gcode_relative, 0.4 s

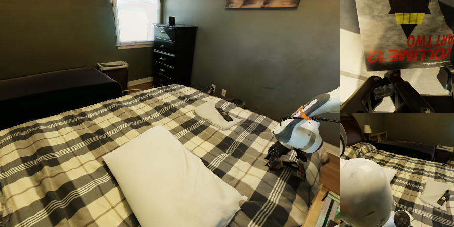R 341 -338 -8, 22 13 -97, -47 88 1, 54. Camera 195 553 698, 65 -57 -51, -64 -77 5

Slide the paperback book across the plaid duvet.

G91 G1 X-2.5 Y-1.4 Z-0.5 A0.0 B0.0 C0.0 S54.0
